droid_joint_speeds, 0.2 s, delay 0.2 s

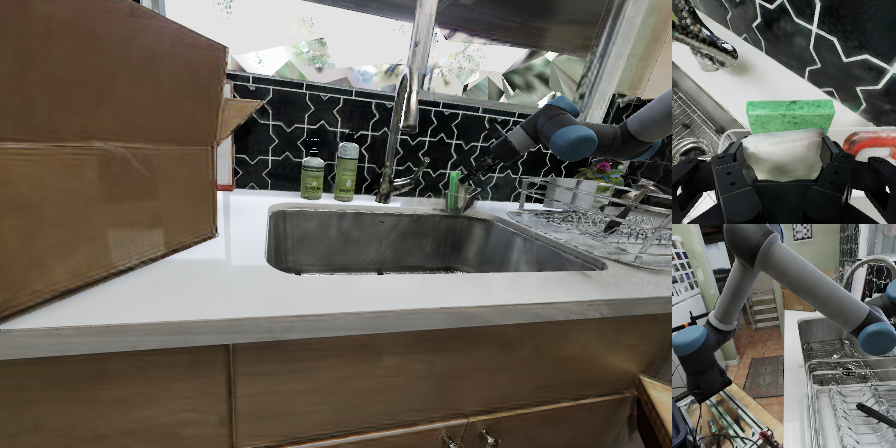R joints -242 -49 89 -154 -56 -51, 598 -538 104, 66 -4 -75, -6 -100 0, 63. Camera 484 432 215, 48 -81 -33, -84 -54 10

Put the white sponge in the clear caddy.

[0.00, 0.00, 0.01, 0.00, 0.00, 0.00, 0.73]
